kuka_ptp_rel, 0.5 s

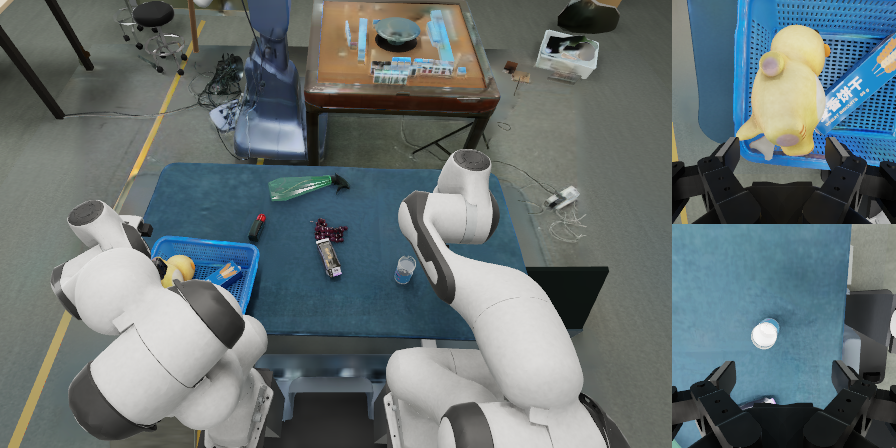R joints 1 -42 -1 -153 -1 114 45, 337 -251 318, 4 0 -100, -100 -1 -4, 85. L joints 40 -28 8 -161 5 138 -2, 252 524 210, 6 6 -100, 2 -100 -5, 76. Camera -186 -10 1157, 56 1 -83, 5 -100 2

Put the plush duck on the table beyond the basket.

L: PTP_REL {A1 -0.09, A2 4.75, A3 0.16, A4 -1.12, A5 -0.39, A6 5.80, A7 0.35}
L: GRIP(76.0)
